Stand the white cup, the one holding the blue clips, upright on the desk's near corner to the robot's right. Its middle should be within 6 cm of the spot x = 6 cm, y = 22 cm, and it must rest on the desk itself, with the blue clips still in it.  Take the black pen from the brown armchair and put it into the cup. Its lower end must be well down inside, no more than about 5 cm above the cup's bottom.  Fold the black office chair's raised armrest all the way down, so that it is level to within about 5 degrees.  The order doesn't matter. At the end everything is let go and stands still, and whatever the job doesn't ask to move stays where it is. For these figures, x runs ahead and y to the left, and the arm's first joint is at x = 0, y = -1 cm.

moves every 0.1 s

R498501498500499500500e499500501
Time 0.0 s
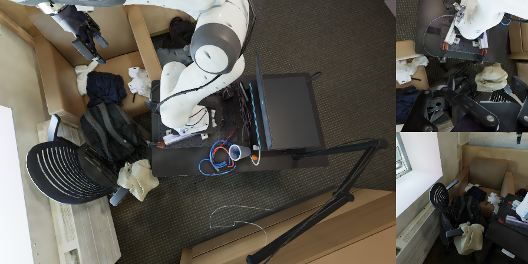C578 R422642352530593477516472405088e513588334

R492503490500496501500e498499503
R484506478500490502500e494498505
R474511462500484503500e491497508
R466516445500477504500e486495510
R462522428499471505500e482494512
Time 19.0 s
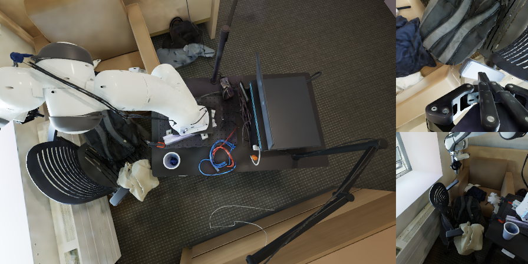C578 R309714322503600499479500402000e420608305

R468517506501499504500
R478513500501498503500
R484510497500497502500
R487510497500497502500
R488510499
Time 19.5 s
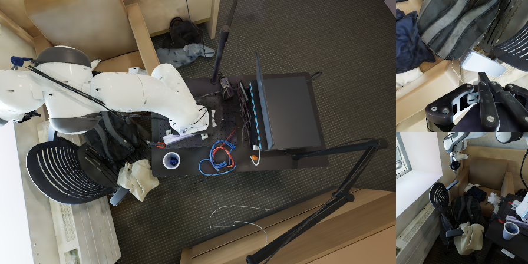C578 R305716322501600499479499402000e417612306

R490510500
R492508501
R495505501
R498501500
hold
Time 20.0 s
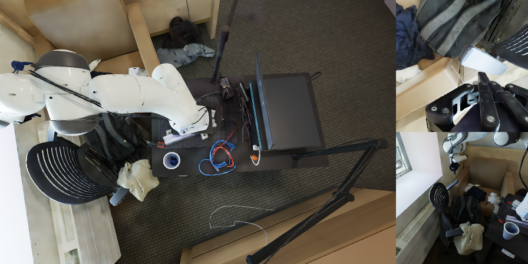C578 R302719322500600500481500402000e415615305

R501497499
R502497499
R503498500
R503498500
R503498500
R503498500
R503498499
R503498499
R503499499
R503499499
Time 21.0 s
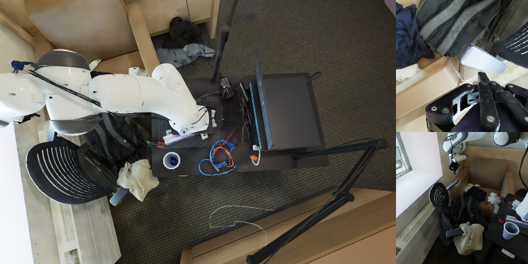C578 R302718322500600500481500402000e415615306

R503500500
R504500500
R503501500
R502500499
hold
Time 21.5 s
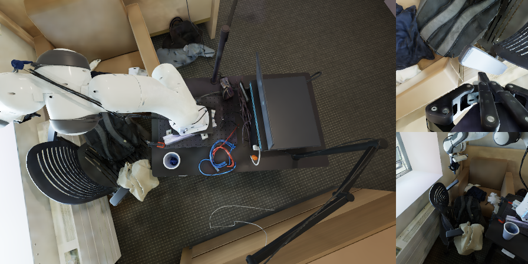C578 R302718323500600499480499402000e415614306

hold
hold
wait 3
R501511500
R501521500
R500538501
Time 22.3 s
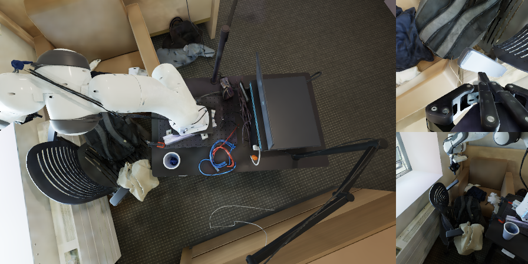C578 R304720322501600499481499402000e415615305

R497551502
R496556505
R496556508
R497550512
R499543515
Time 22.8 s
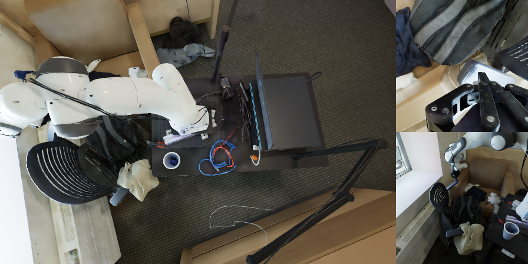C578 R306737322502600499481499402000e412620304

R502539519
R507540522
R512547525
R514554527
R512556524
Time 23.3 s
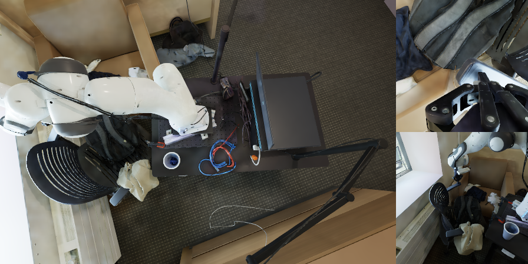C578 R310748327501600498481498402000e410622305

R509555521
R505550517
R502545513
R499539510
R497535508
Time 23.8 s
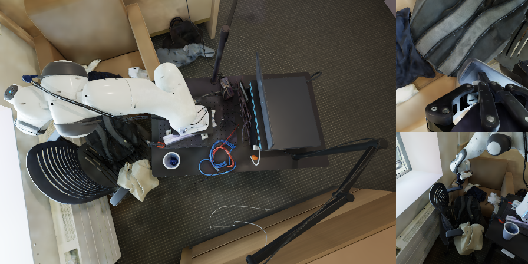C578 R313760331501600499481499402000e407627306

R496532507
R495530506
R494528505
R494527504
R493526503
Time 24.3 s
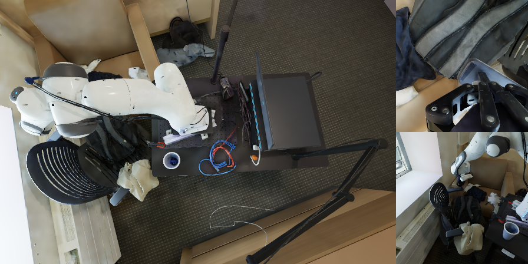C578 R314764332501600499480499402000e406629307

R493525503
R492523503
R492521502
R492520502
R492519502
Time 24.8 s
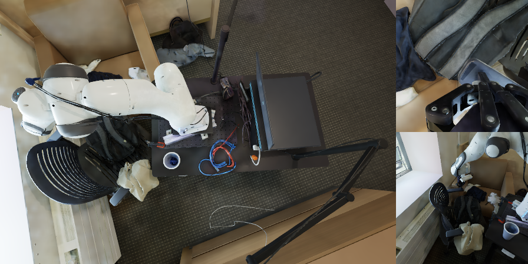C578 R314766332501600499480500402000e406631307

R492518502
R492518502
R492518502
R492518502
R493506502500501501500
R495493502500502501500
R502474506501506501540
R510456511502511502540
R529459525502520502540
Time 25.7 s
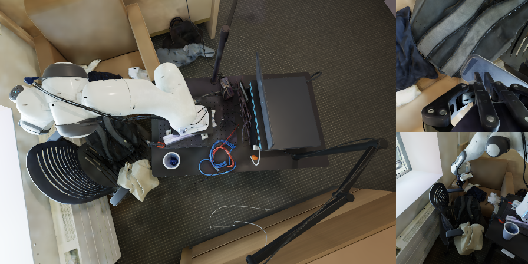C578 R314761334499600500476500403016e407628306

R548470535502528502538
R562486544503533502530
R568497549504536502521
R569503549504536502513
R566504548504536503500
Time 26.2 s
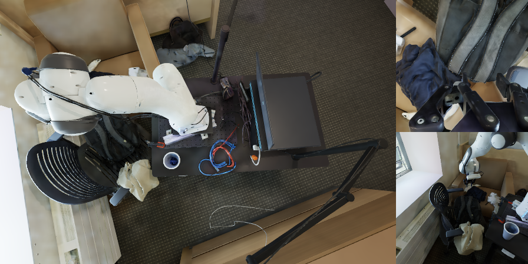C578 R333760351498600503441501419050e412618306

R563508546504536503500
R560512545504536503500
R557521544504536503500
R553529544504536504500
R548542543504535504500
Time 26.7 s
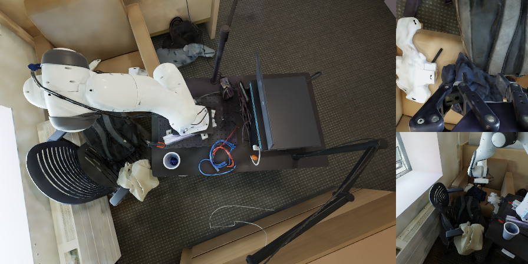C578 R356768368497600508412501452050e411619310

R544554543504534503500
R538564541504532503500
R534570539504531502500
R526570536504528503500
R520568535504525503500
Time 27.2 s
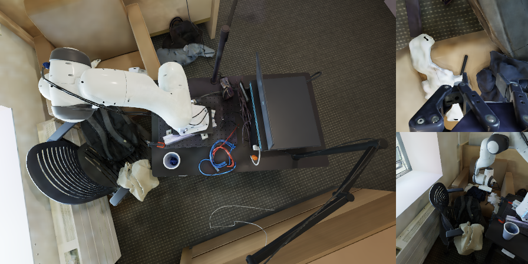C578 R374790380499599512401501490050e403632320

R513559531504520503500
R509551529504517503500
R500534522503510502500
R494520515502505502500
R490509511502502502500
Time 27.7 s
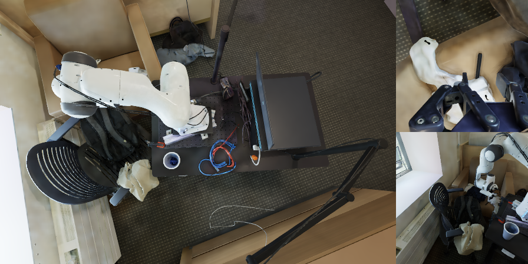C578 R379804386501599514400500506050e399645327

R490503507502502502500
R491502507502502502500
R493502507502502502500
R495502506
R498503505
